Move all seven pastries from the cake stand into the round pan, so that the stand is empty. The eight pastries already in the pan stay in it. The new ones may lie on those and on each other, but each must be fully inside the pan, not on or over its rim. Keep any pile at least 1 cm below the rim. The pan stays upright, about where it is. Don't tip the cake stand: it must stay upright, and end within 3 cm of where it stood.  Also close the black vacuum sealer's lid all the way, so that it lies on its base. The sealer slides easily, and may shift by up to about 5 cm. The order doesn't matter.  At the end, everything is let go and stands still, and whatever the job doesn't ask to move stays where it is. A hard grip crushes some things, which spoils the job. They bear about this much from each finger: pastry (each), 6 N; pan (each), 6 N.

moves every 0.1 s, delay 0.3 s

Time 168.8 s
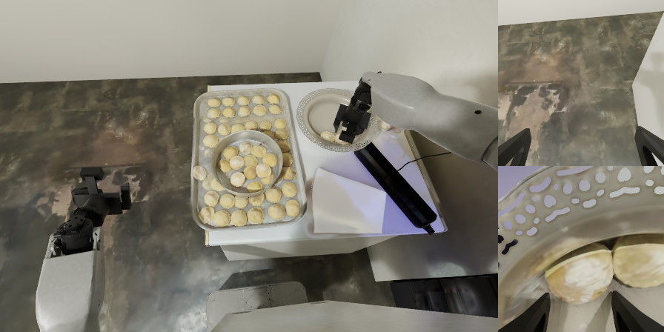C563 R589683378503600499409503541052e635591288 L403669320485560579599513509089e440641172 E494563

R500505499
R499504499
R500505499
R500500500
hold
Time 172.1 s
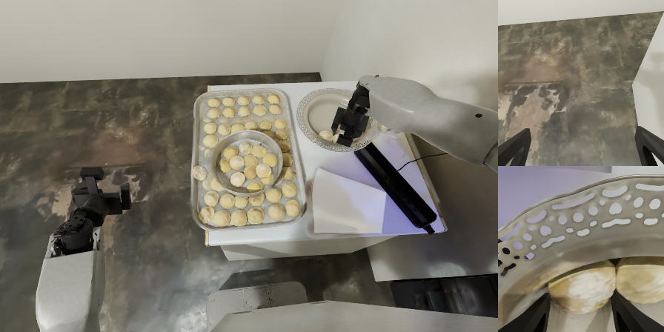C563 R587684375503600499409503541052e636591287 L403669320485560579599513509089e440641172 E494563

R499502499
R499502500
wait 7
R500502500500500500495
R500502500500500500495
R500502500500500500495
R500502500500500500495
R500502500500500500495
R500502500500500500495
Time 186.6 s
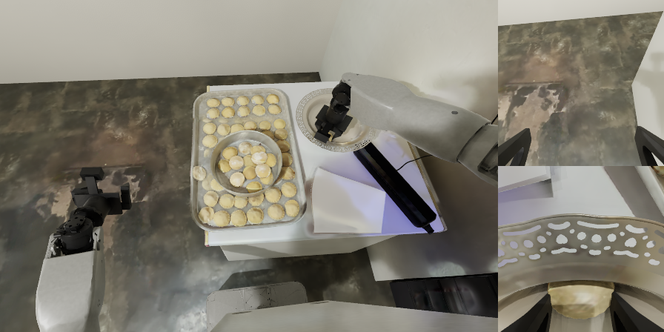C563 R573684376501600496417503556048e628596291 L403669320485560579599513509089e440641172 E494563

R500485503
R501483503
R502482504
R502489502
R502496502
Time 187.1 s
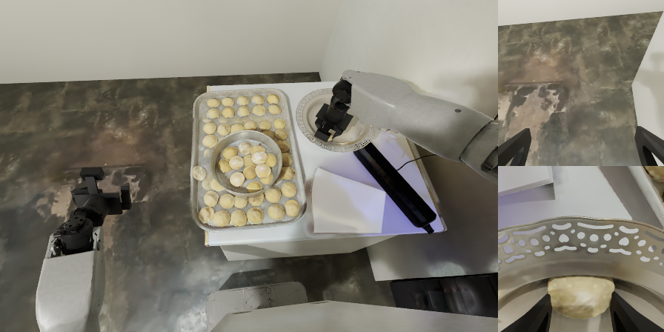C563 R573681376501600496417503555048e629595291 L403669320485560579599513509089e440641172 E494563

hold
hold
hold
R499494500
R498488498
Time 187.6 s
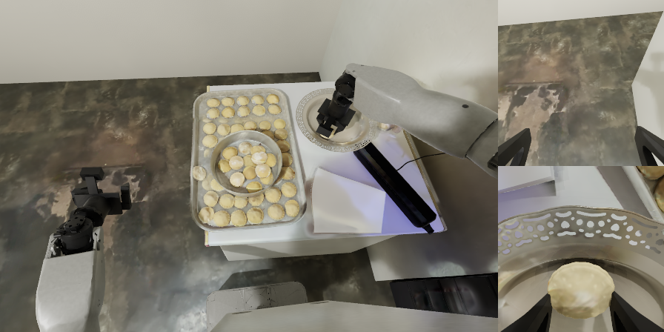C563 R573677376501600496417503555048e630593291 L403669320485560579599513509089e440641172 E494563

R489483494
R481480492
R466486484500501501500
R456493477499501502500
R445499470497501502500
R435502466497501503500
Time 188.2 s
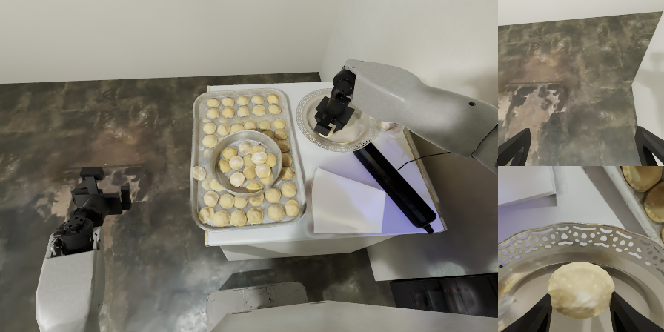C563 R570672374502600496417504556048e631592291 L403669320485560579599513509089e440641172 E494563

R431504463497501503500
R432504462496501503500
R435505464496501503500
R437506465497501503500
R442510467497501502500
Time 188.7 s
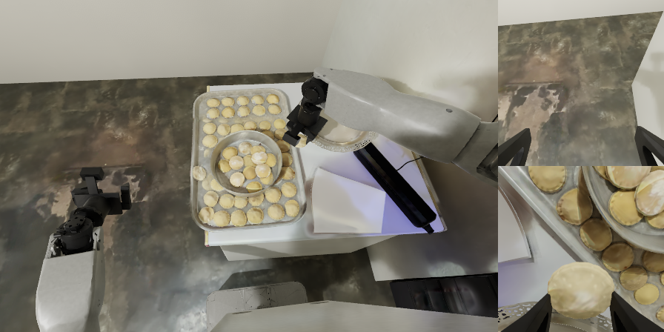C563 R546669361498600493420503560048e625595293 L403669320485560579599513509089e440641172 E494563

R447513469497500502500
R456520475498500502500
R465525480498501501500
R478532486
R485536490
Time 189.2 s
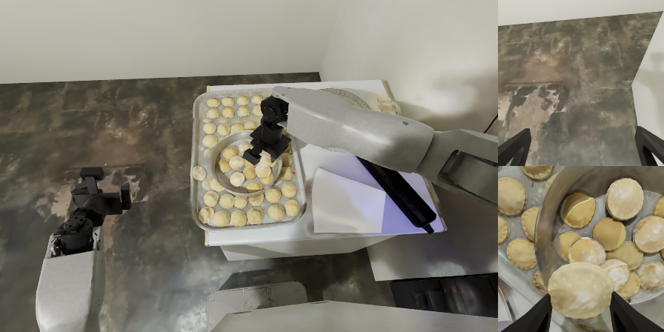C563 R516672344494599488422503562048e611604295 L403669320485560579599513509089e440641172 E494563

R492536495
R498534497
R500527499
R500521499
R498512499
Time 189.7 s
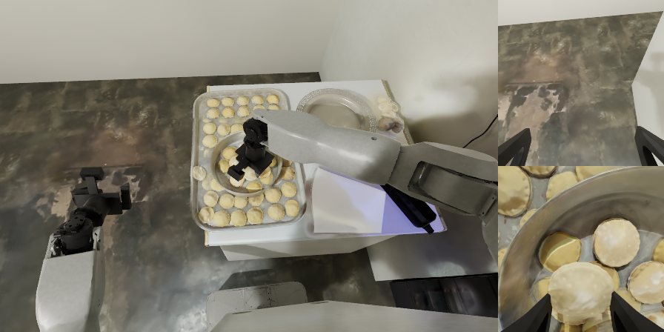C563 R507687339493599487422503563048e602610293 L403669320485560579599513509089e440641172 E494563

R497507498
R498504499
R498503500
R499502500
R499502499
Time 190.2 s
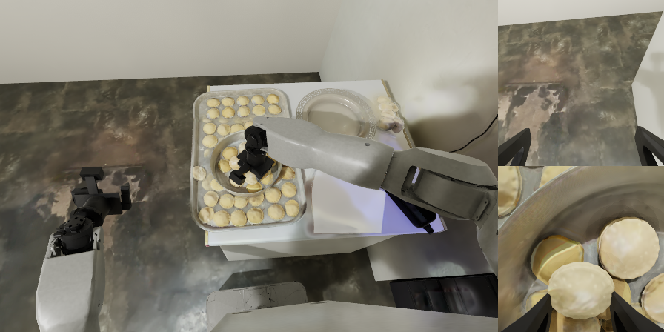C563 R507693339494599486423504563048e600613292 L403669320485560579599513509089e440641172 E494563

R499502499
R499502499
R499502499
R499502499
R499502500
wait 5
R500501500500500501514
R500501500500500501511
R501502499500500500506
R501502499
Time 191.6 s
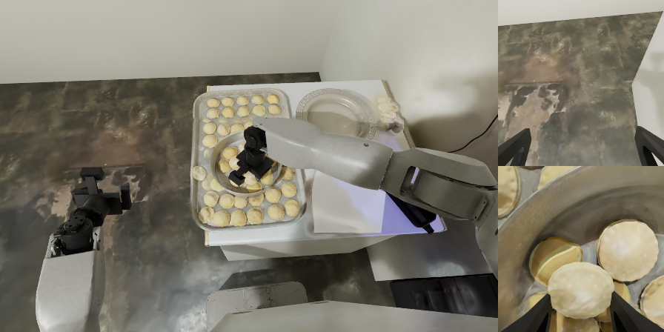C563 R507694339494599486422504563050e600613292 L403669320485560579599513509089e440641172 E494563

hold
hold
R499495500
R500488500
R500475500
R502465502
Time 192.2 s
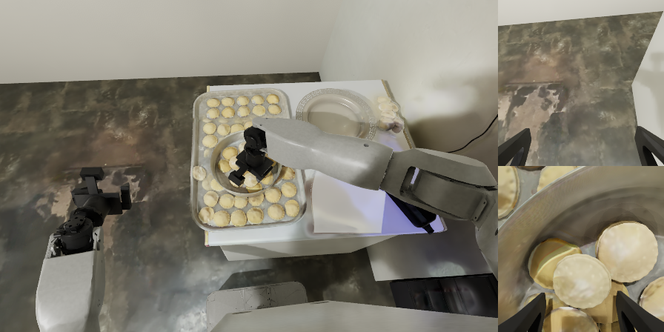C563 R507694339493599486422503563059e600613292 L403669320485560579599513509089e440641172 E494563

R504458507
R506458508
R514465508
R521472507
R535477510
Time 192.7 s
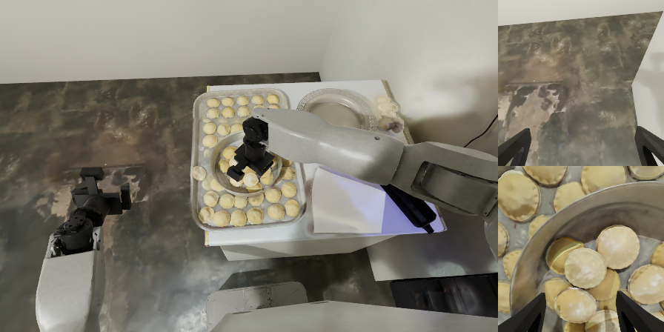C563 R506682337493599485422504562059e603610293 L403669320485560579599513509089e440641172 E494563

R545480512
R555486514e542478494
R560492515e543478492
R557495515
R550497514
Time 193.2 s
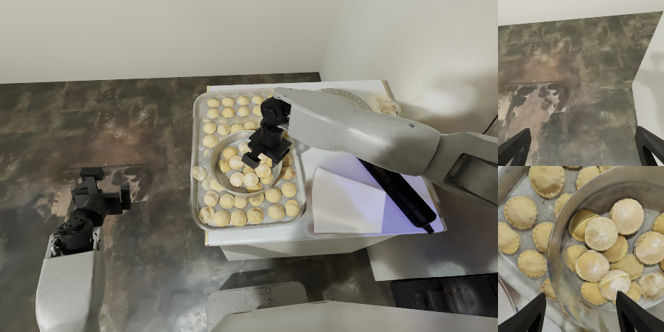C563 R516668340493599486421503562059e614603294 L403669320485560579599513509089e440641172 E494563

R540498509
R533499507
R525499506
R520499505
R513500503
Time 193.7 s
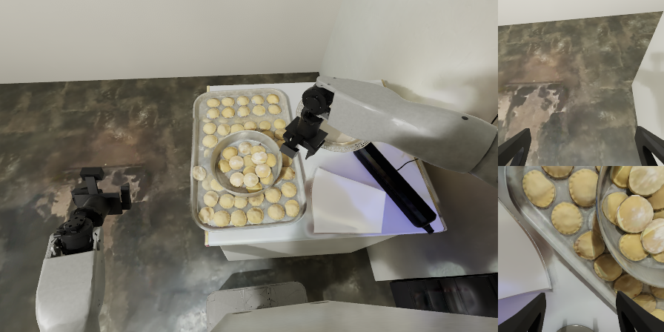C563 R543665347494599486422504563059e631594289 L403669320485560579599513509089e440641172 E494563

R508500503
R504501502e503494502
Re502495503
R502499502
R501497504
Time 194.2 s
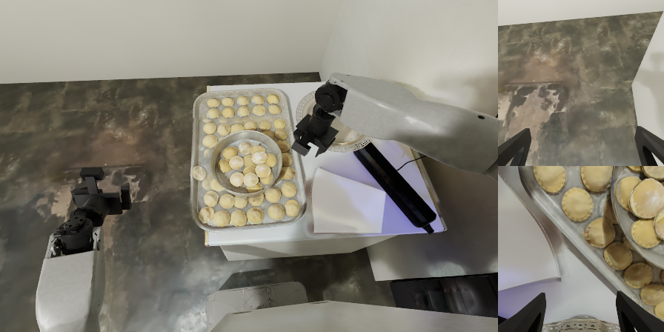C563 R549664348494599486422504562059e635592287 L403669320485560579599513509089e440641172 E494563

R501498503
R502500502
R502500502
R501501501
hold
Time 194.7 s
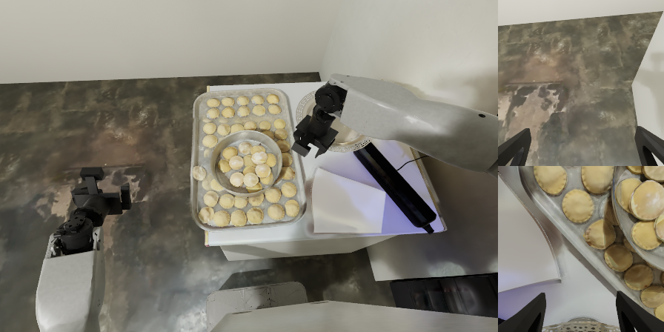C563 R549665347493599486422504562059e636591287 L403669320485560579599513509089e440641172 E494563

hold
hold
hold
hold
hold
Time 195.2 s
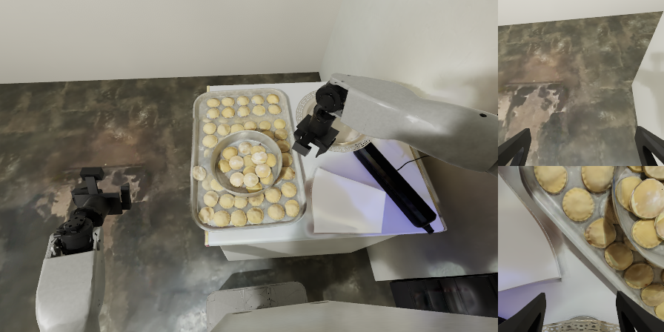C563 R550664348493599486422504562059e636591287 L403669320485560579599513509089e440641172 E494563

hold
hold
hold
hold
hold
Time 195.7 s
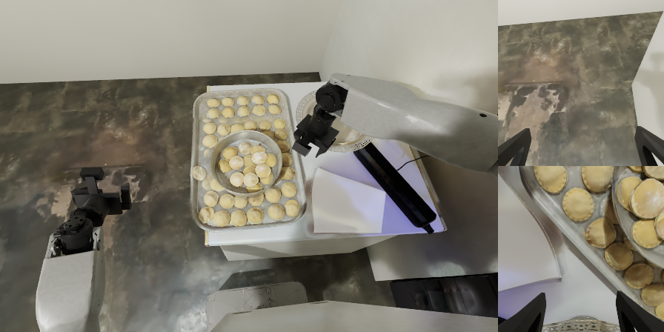C563 R550664348493599486422504562059e636591287 L403669320485560579599513509089e440641172 E494563

hold
hold
hold
hold
hold
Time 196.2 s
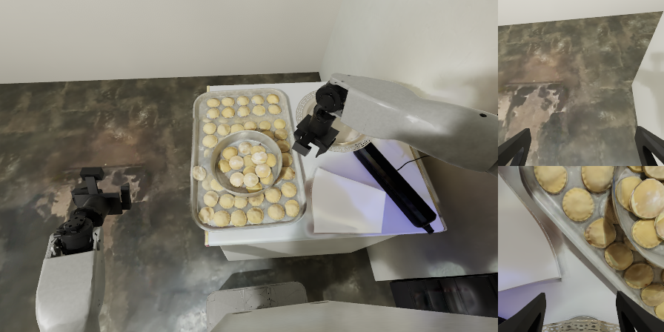C563 R550664348493599486422504562059e636591287 L403669320485560579599513509089e440641172 E494563

done
